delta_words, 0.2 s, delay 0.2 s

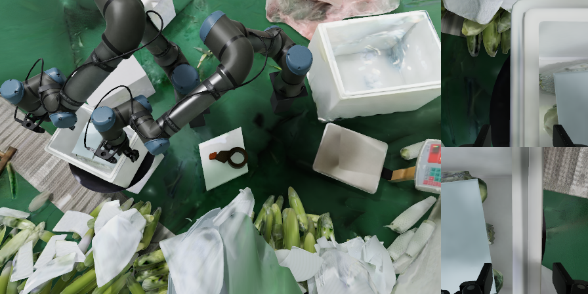R -713 1086 429, 0 100 -3, -91 1 41, 63. L -425 1084 281, -10 98 -19, -91 -2 41, 63. Camera 1453, -2 96 28, 100 2 0

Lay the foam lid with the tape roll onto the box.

R right 42 up 77 near 14 ccw 10 tipleft 1 open 25 L right 38 up 75 away 4 cw 2 tipleft 1 open 24
